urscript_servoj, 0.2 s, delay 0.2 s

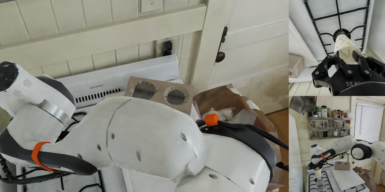R joints 16 45 4 -74 -17 127 57, 762 207 142, 21 -14 -97, 52 85 -1, 50. Camera 196 260 931, 50 -35 -79, -57 -82 0
servoj([0.2722, 0.7807, 0.0612, -1.2834, -0.2944, 2.2082, 1.0031])
rq_move(106)

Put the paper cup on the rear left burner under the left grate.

servoj([0.2749, 0.8135, 0.0538, -1.2791, -0.3005, 2.2570, 1.0152])
rq_move(105)
